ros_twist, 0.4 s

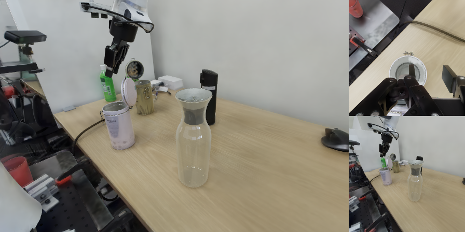R 365 182 266, -33 34 -88, 73 68 -1, 43. Camera 122 -401 396, 58 67 -46, 74 -67 -6

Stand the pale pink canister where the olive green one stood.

twist: {linear: {x: 0.004, y: 0.029, z: -0.084}, angular: {x: -0.72, y: -0.64, z: 0.01}}
gripper: {position: 0.044}
